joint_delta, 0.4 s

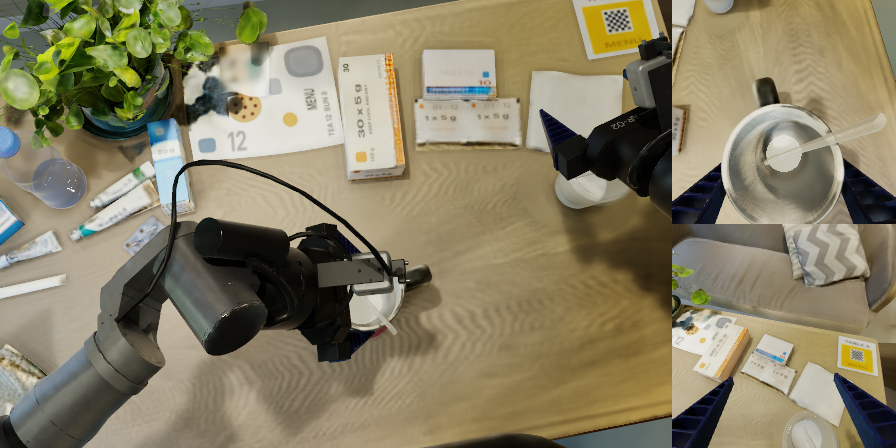R joints 2 -48 -13 -127 -52 59 -86, 440 -319 259, 79 23 -57, 27 -96 0, 103. L joints -36 30 -44 -104 60 70 128, 288 -49 108, -5 -61 -79, -100 8 0, 91. Camera 181 6 1040, 21 -4 -98, -18 -98 0

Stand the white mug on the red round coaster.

L500499498501497501498512
